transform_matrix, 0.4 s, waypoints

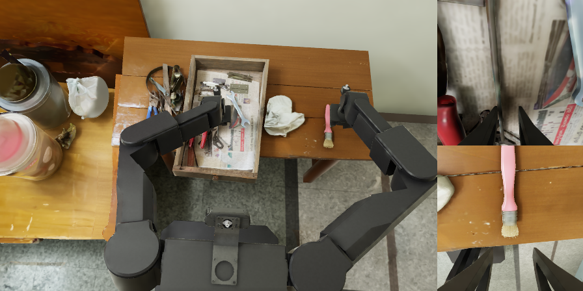R 497 -397 114, -7 -3 -100, -6 -100 4, 44. L 512 29 29, 1 -14 -99, 4 -99 14, 23. Camera 17 23 1231, 32 1 -95, 6 -100 1
right matrix: 0.995 -0.063 -0.072 0.497 -0.065 -0.997 -0.033 -0.397 -0.070 0.037 -0.997 0.114; gripper: 0.044
left matrix: 0.999 0.041 0.006 0.512 0.041 -0.989 -0.144 0.029 0.000 0.144 -0.990 0.029; gripper: 0.023

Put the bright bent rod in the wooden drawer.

right matrix: 0.995 -0.063 -0.072 0.497 -0.065 -0.997 -0.034 -0.397 -0.069 0.038 -0.997 0.114
left matrix: 0.999 0.043 0.002 0.510 0.043 -0.989 -0.145 0.024 -0.004 0.145 -0.989 0.070; gripper: 0.024
